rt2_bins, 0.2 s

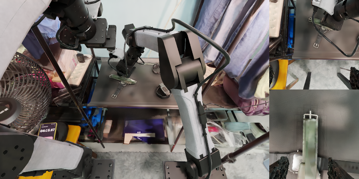R 443 93 68, 12 44 -89, 94 -33 -4, 47. L 274 138 325, 50 1 -87, 0 -100 -1, 94. Camera -88 7 573, 63 2 -77, 3 -100 -1

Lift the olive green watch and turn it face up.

0 128 128 128 128 128 127 129 128 128 128 128 128 128 0
